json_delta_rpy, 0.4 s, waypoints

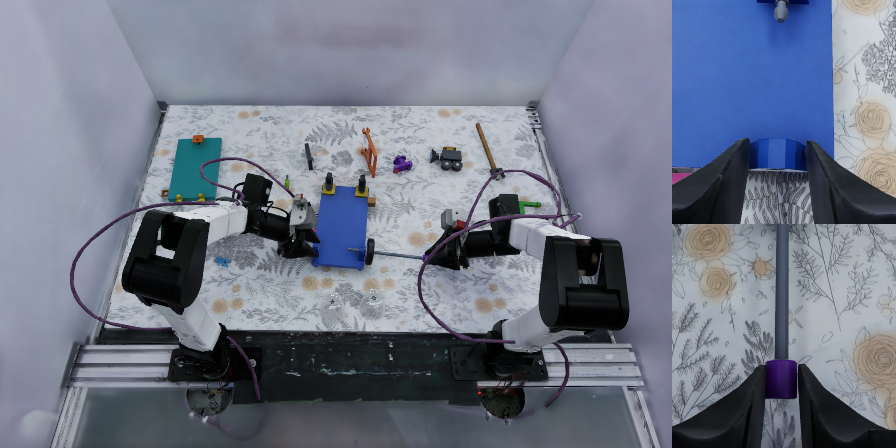R 230 -175 58, 10 92 -39, 99 -12 -2, 17. L 259 92 57, -7 -90 -42, -100 8 1, 31. Camera -194 36 937, 50 1 -86, 0 -100 -1

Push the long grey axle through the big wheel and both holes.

{"right": {"position": {"x": 2.9, "y": 5.8, "z": 6.4}, "rotation": {"roll": -1.5, "pitch": 0.1, "yaw": 1.1}, "grip": 0.00}, "left": {"position": {"x": -0.2, "y": -0.1, "z": -0.3}, "rotation": {"roll": -0.1, "pitch": 0.1, "yaw": 0.0}, "grip": 0.00}}
